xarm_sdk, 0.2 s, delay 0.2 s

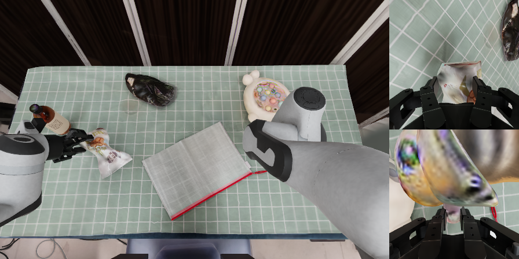R 492 -326 86, -1 -6 -100, -99 12 1, 19. L 482 326 105, 34 -41 -85, 55 -64 53, 50. Camera 251 -48 872, 35 0 -94, 0 -100 0
right.set_servo_cartesian([491.8, -326.2, 85.7, 179.6, -3.7, -97.1])
right.set_gripper_position(193)
left.set_servo_cartesian([481.7, 326.1, 104.9, 148.0, 0.4, 40.4])
left.set_gripper_position(502)

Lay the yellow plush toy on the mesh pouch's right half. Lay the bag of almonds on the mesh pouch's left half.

right.set_servo_cartesian([495.6, -326.9, 84.6, 179.8, -3.8, -97.1])
right.set_gripper_position(0)
left.set_servo_cartesian([468.1, 214.4, 101.3, 148.7, 0.0, 32.2])
left.set_gripper_position(106)
